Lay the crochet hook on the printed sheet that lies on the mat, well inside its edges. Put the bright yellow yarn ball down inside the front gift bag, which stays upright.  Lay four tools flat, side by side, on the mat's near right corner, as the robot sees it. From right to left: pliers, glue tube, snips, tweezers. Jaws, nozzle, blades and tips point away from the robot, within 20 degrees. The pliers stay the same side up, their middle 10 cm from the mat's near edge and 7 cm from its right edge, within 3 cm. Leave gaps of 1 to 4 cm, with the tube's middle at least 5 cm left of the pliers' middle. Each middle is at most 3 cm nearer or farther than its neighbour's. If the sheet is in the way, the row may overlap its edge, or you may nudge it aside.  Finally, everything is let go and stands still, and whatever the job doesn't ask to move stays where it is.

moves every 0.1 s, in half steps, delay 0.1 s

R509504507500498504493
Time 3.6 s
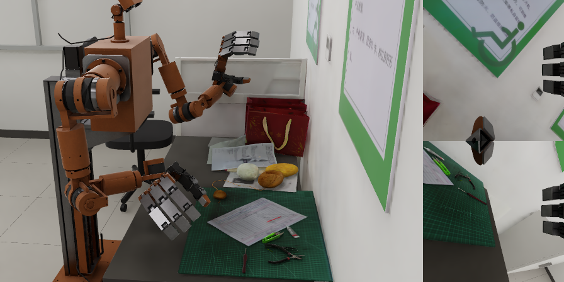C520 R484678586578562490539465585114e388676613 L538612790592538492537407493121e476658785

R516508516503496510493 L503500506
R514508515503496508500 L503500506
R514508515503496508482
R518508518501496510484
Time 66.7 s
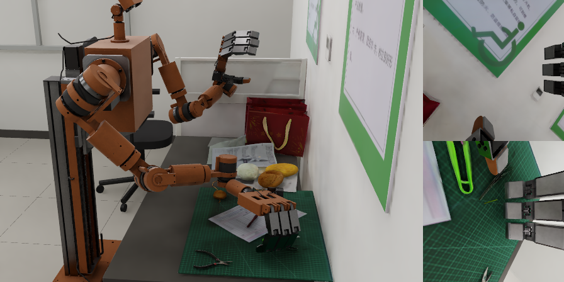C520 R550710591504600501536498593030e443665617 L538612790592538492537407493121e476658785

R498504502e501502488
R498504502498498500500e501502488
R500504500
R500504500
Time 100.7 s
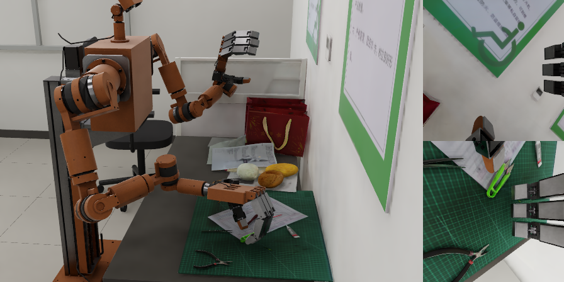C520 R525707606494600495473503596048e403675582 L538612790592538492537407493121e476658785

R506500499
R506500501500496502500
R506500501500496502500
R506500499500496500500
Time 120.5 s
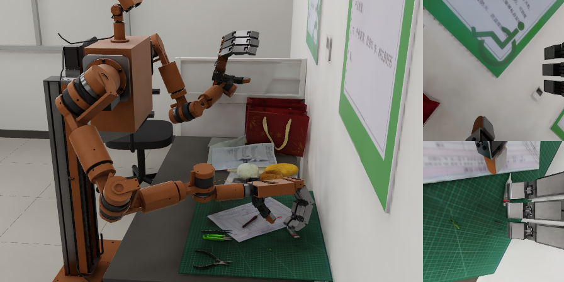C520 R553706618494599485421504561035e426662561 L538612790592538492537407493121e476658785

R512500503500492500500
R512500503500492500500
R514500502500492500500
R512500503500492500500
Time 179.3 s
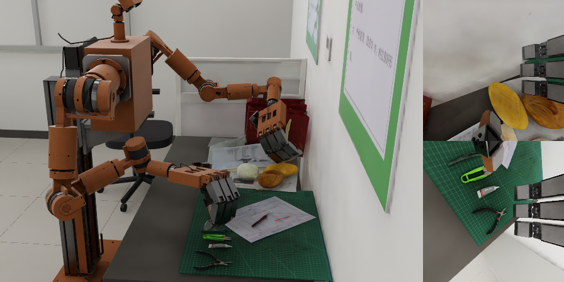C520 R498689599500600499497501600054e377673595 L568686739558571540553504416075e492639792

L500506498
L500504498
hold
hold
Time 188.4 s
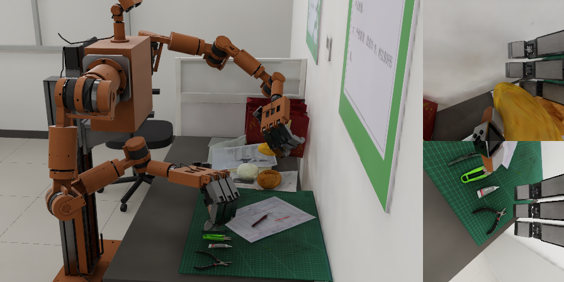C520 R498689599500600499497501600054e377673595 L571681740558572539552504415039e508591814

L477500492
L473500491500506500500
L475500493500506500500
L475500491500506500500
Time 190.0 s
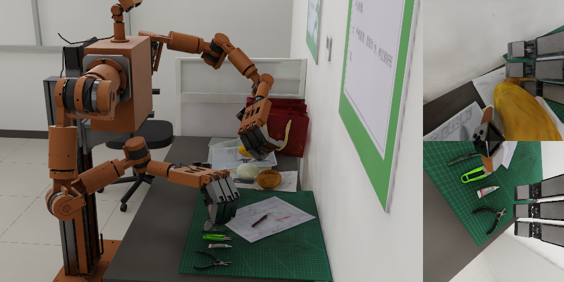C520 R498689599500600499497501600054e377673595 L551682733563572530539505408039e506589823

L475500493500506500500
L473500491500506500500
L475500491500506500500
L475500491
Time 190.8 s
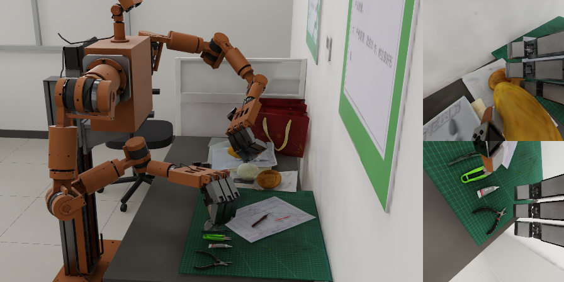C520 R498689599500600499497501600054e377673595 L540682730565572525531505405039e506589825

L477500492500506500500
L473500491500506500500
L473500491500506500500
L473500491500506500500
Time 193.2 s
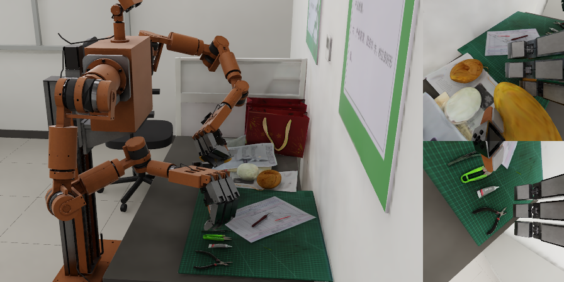C520 R498689599500600499497501600054e377673595 L509685720569572509509504400039e506593825

L475506493500506500500e500518500
L473510491500506498500
L473508491500506500500
L473508493
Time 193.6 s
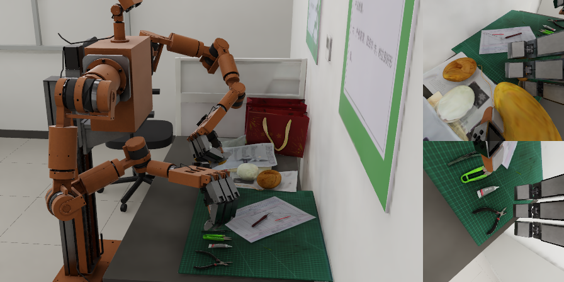C520 R498689599500600499497501600054e377673595 L504687719570571507505504400039e506595824

L475508493500506500500
L473508493500506500500
L477506492
L479508494500504500500
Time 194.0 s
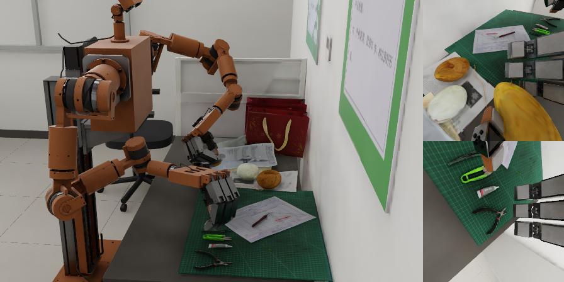C520 R498689599500600499497501600054e377673595 L498688717570572504501504400039e506596823

L479512494500506500500
L475514493500506500500
L475514493500506500500
L475514493
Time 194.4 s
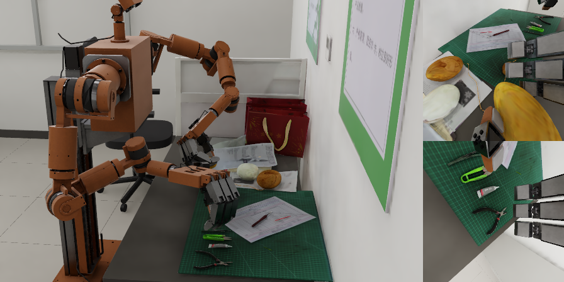C520 R498689599500600499497501600054e377673595 L494691716570572501498504400039e507598821

L475514493500504500500
L477512492500506500500
L481514494
L481518494500504500500e499524494
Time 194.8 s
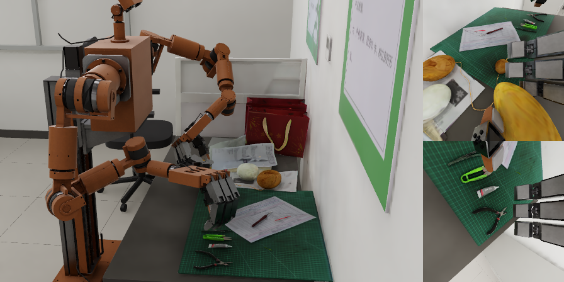C520 R498689599500600499497501600054e377673595 L489693714570572499494504400039e507600819

L481518494e499524494
L481516496500504500500
L485514496
L487514495500504500500
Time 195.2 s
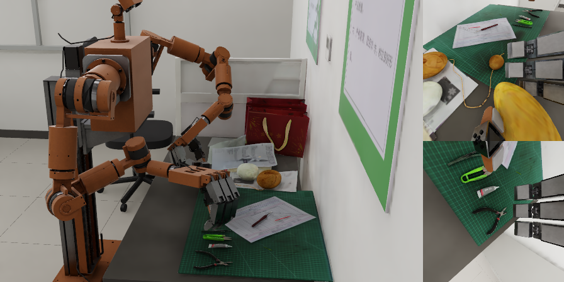C520 R498689599500600499497501600054e377673595 L485697714570572497492504400039e507604818

L487512495
L490510497
L492508499
L494508499500502500500
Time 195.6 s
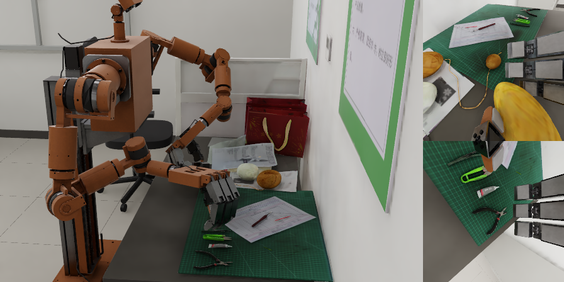C520 R498689599500600499497501600054e377673595 L483699713570572496490504401039e507606816

L494510497
L494510497
L494508499
L496506498500502500500
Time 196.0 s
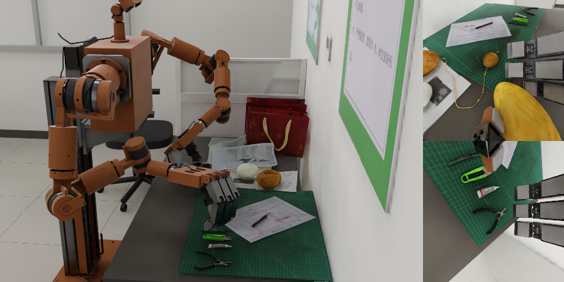C520 R498689599500600499497501600054e377673595 L482701712570572495489504401039e507607816

L496506498
L496506498
L496506500
L498506500
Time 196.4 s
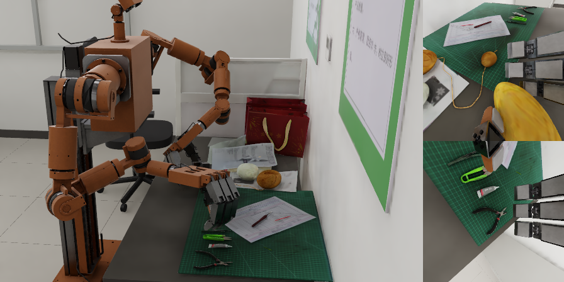C520 R498689599500600499497501600054e377673595 L481702712570572495488504401039e507608815

L498504498
L498504498
L498504500
L498504500500502500500
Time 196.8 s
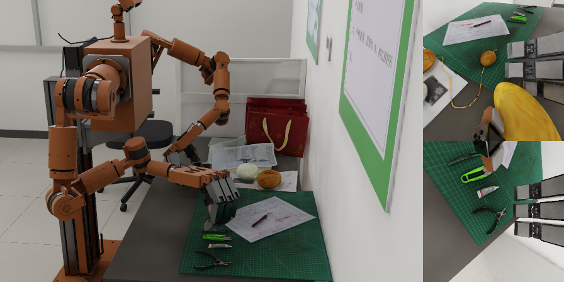C520 R498689599500600499497501600054e377673595 L480703712570572495488504401039e506609815

L498504498
L498506498
L498506500
L498504500
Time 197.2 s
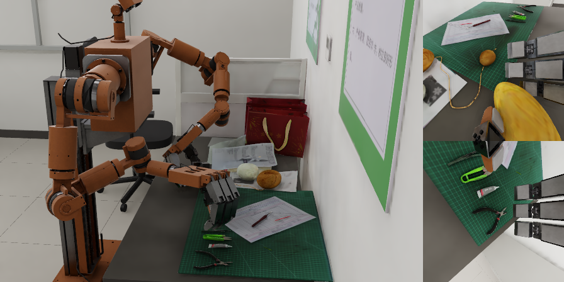C520 R498689599500600499497501600054e377673595 L480704712570572494488504401039e506609814

L500504500
L500506500
hold
hold
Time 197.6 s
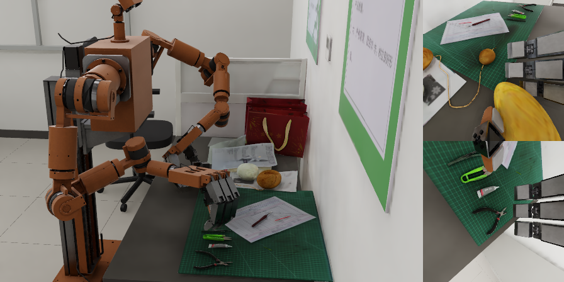C520 R498689599500600499497501600054e377673595 L480705712570572494488504401039e506610814

hold
hold
L500500500500500500512
L500500500500500500512
hold
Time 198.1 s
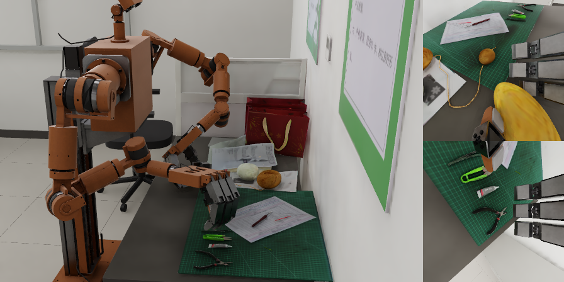C520 R498689599500600499497501600054e377673595 L480705712570572494488504401050e506610814

hold
hold
hold
L500494500500500500522
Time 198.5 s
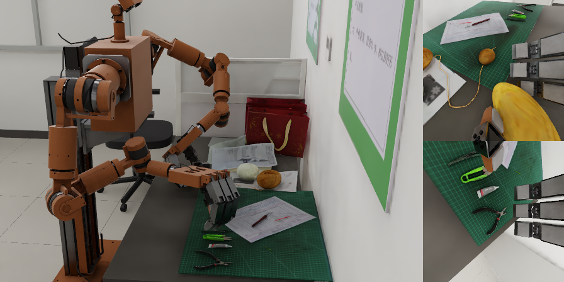C520 R498689599500600499497501600054e377673595 L480705712570572494488504401050e506610814

L500488500500500500522
L500480500500502498512
L500474502
L498472502498502496500
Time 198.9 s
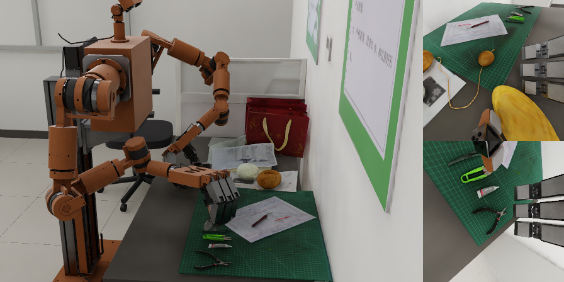C520 R498689599500600499497501600054e377673595 L479702712570571493487504401076e506608814

L498476502
L491482507491506493500
L485484512484512486500
L487492511489508489500
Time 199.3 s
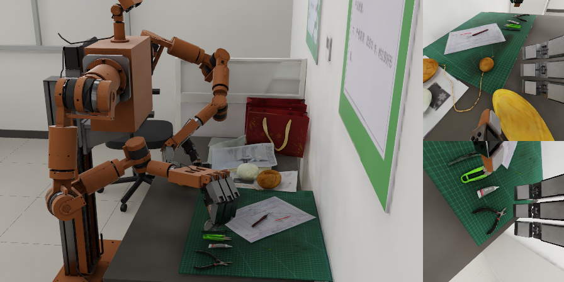C520 R498689599500600499497501600054e377673595 L478697712573567487483499401076e506606818

L485498512489508489500
L479500512484512484500
L479502512487510487500
L481504514487510487500
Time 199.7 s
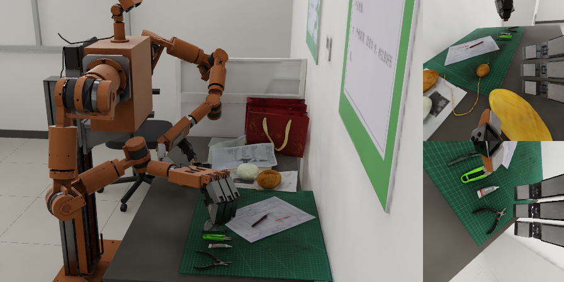C520 R498689599500600499497501600054e377673595 L474696715578558475475492404076e505607824

L477502515484514484500
L481502512487510487500
L481504514487510487500
L479504514484514484500
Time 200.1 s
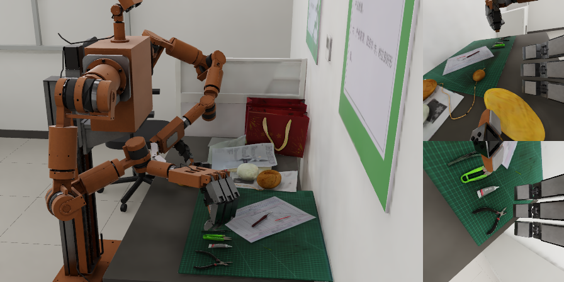C520 R498689599500600499497501600054e377673595 L470697717580546462466484407076e502610830

L481502512486510485500
L481502514487510487500
L481502514484512486500
L481504514487510487500
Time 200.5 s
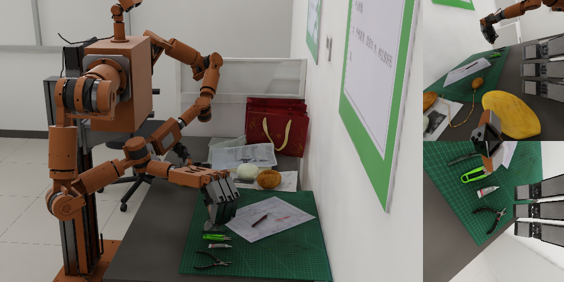C520 R498689599500600499497501600054e377673595 L466697720581532451456478413076e499614836

L481504512489510487500
L483504512489510489500
L485504512489508489500
L487504509491506491500
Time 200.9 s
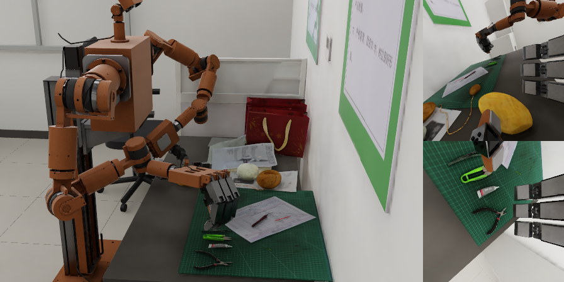C520 R498689599500600499497501600054e377673595 L462698722579520442447475419076e496617841

L491508505495504494500
L494512505498502498500
L496510502498502498500
L496510502498502498500
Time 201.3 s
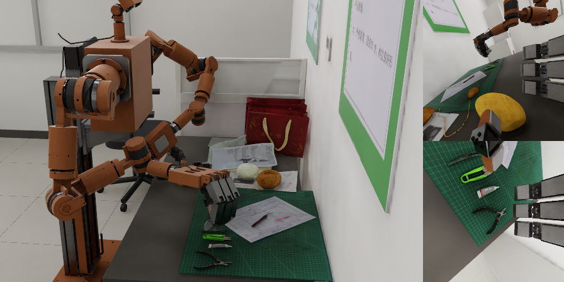C520 R498689599500600499497501600054e377673595 L460699723578515439444473422076e494619843

L496510502
L498508502498502498500e502498498
L498508502e504498496
L498508502
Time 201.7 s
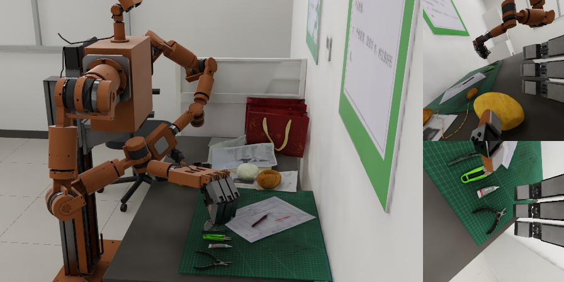C520 R498689599500600499497501600054e377673595 L460701723577512438442473423076e493620843

L498506502498500498500
L498504502
L498506500
L500506500
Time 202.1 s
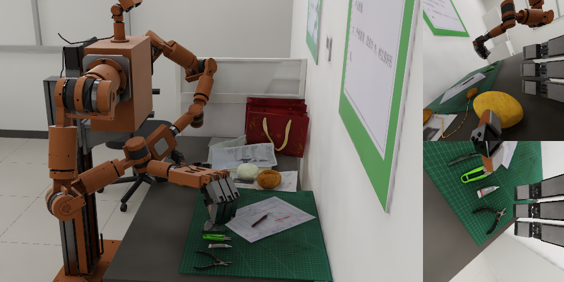C520 R498689599500600499497501600054e377673595 L460702723577511437442472424076e493621843

L500506500
L500504500
L500504500
L500504500
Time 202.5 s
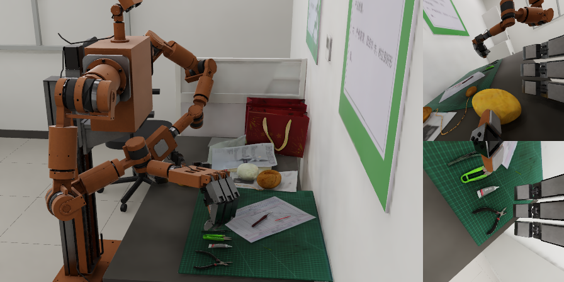C520 R498689599500600499497501600054e377673595 L459703724577511437442473423076e493621843

L500506502e505496493
L500506502e505496493
L500506502
L500504500
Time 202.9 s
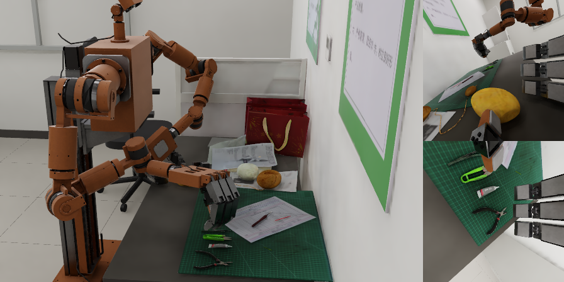C520 R498689599500600499497501600054e377673595 L459704724577511438442472423076e493621843

hold
hold
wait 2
L502502500500500500493
L502504502502500500493
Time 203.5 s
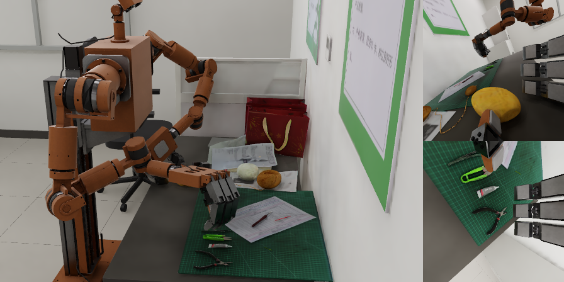C520 R498689599500600499497501600054e377673595 L460704724577511438442473423071e493621843

L502504502
L504504502
L504504502500502500500
L502504502
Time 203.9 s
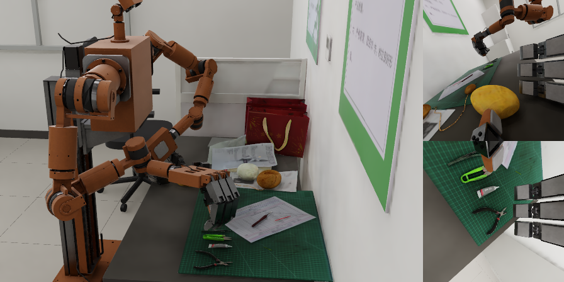C520 R498689599500600499497501600054e377673595 L460705724577512437442473423069e493622842

hold
L502504500500500502494
L502504500500500502494
L504504498
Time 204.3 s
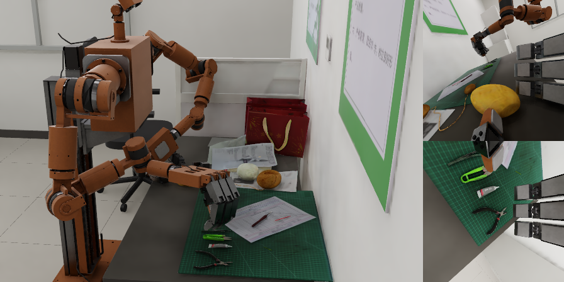C520 R498689599500600499497501600054e377673595 L461706724577512437441473424062e493622842

L504502498
L504502498
L502504500500500500490
L500504500500500500490
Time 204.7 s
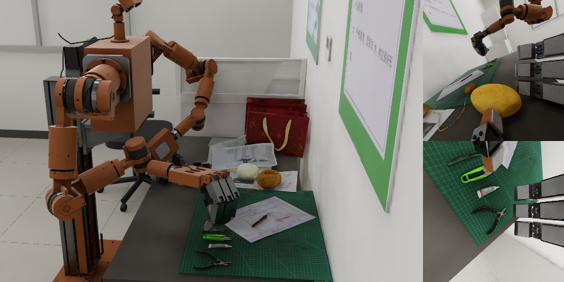C520 R498689599500600499497501600054e377673595 L461706724576512437441473424056e493622842

L500502500500500500489
L500500500500500500486
hold
hold
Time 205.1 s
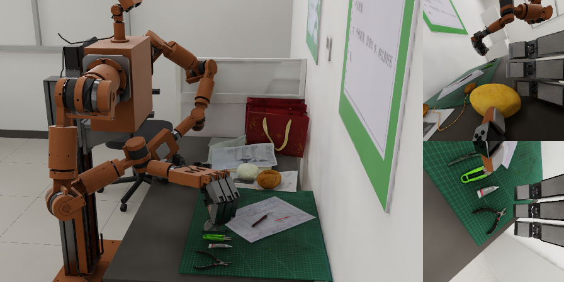C520 R498689599500600499497501600054e377673595 L461707724576512437441473424038e493622842

hold
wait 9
L500496500
L500490500
L500480500
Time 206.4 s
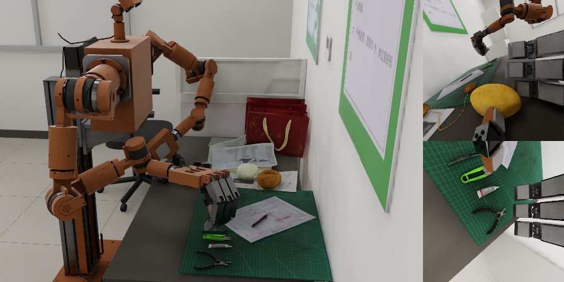C520 R498689599500600499497501600054e377673595 L461706724577513437442473424038e493621842

L498474500
L500474500
L500474502
L500472502
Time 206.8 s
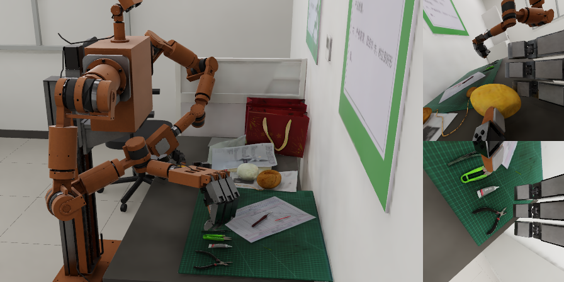C520 R498689599500600499497501600054e377673595 L461701724577512437442472424038e494619842

L500472500
L502474500
L502474500
L500474500
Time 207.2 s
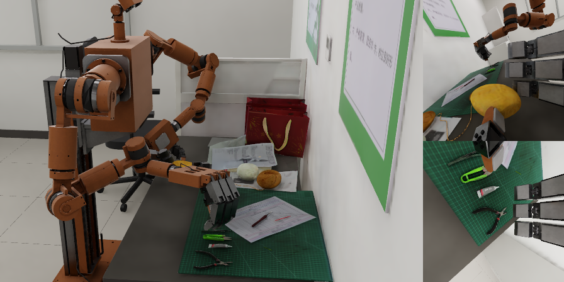C520 R498689599500600499497501600054e377673595 L461696724577512437442473424038e495615843

L500484500
L502496500
hold
hold
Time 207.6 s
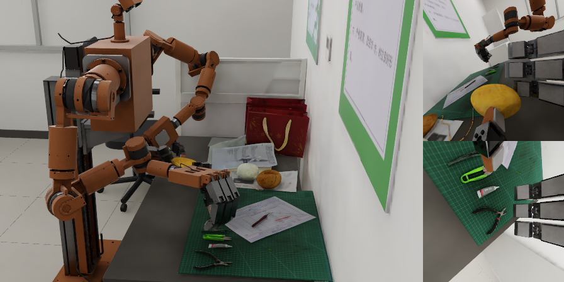C520 R498689599500600499497501600054e377673595 L461693724577512437441472424038e496612844

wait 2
L506490497
L510480497
L513476494
L515476494
L517476494
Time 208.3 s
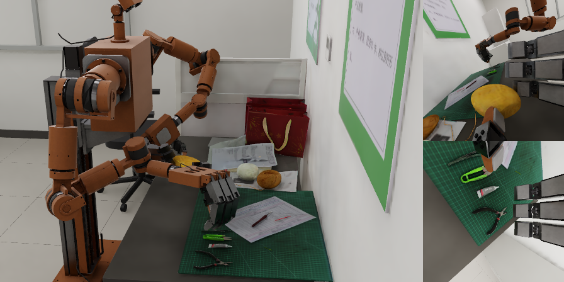C520 R498689599500600499497501600054e377673595 L463690724577513437441473424038e496610844

L520478496500498502500
L520478496
L520478496
L519478494
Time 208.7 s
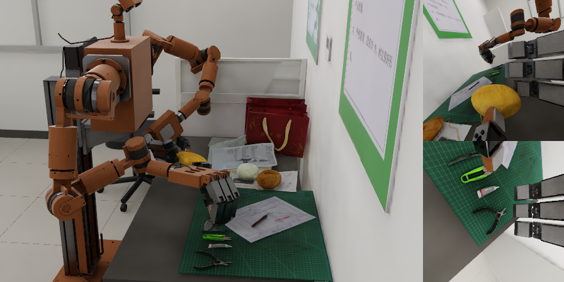C520 R498689599500600499497501600054e377673595 L467685722577513437442472423038e497606844

L516482496500498502500e498496504
L518486496500496504500e497500506
L524488497500496504500
L526490497503498506500
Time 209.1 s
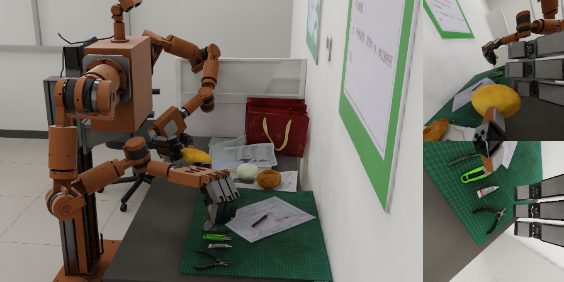C520 R498689599500600499497501600054e377673595 L471681721578515439444472422038e497604845

L528490497503498506500
L528488497500496504500
L526488497501496506500
L526488497503496506500
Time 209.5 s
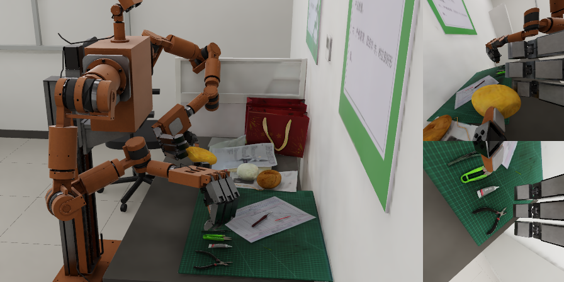C520 R498689599500600499497501600054e377673595 L476680721578519441447470420038e497603845

L518492498
L518492498500498504500
L524492497501496506500
L528490497503496506500
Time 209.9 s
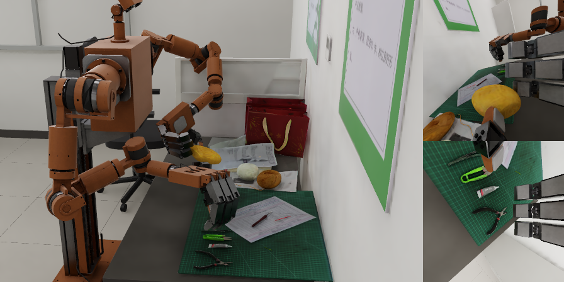C520 R498689599500600499497501600054e377673595 L481678721579523443451470419038e497602844

L528490497503496506500
L528490497501496506500
L526490497501496506500
L526490497503496506500e507482489
